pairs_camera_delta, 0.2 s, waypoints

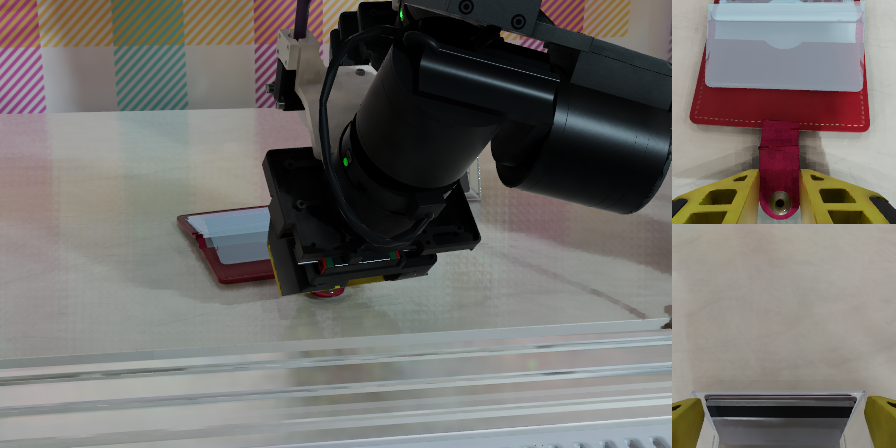R 61 -112 751, -10 29 95, 99 -6 13, 81. L -6 28 524, -29 48 83, 92 -10 38, 19. Camera 197, 0 -95 -30

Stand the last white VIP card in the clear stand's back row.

R: position x=-3 y=-34 z=-3 rotation rx=-3.7 ry=-8.8 rz=-5.3 grip=-1 | L: position x=+1 y=+3 z=-1 rotation rx=-0.9 ry=+0.1 rz=-0.7 grip=-19
